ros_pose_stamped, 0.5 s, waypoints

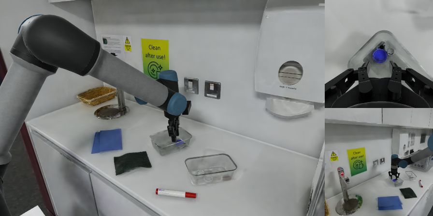R 700 -2 45, 6 -7 -100, -88 -47 -2, 46. Camera 45 -556 573, 66 63 -41, 68 -73 -3
pose: {position: {x: 0.6999, y: -0.0018, z: 0.0452}, orientation: {x: 0.856, y: -0.515, z: 0.044, w: 0.017}}
gripper: {position: 0.0462}

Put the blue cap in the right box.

pose: {position: {x: 0.7012, y: -0.0047, z: 0.0274}, orientation: {x: 0.856, y: -0.515, z: 0.043, w: 0.017}}
gripper: {position: 0.0463}
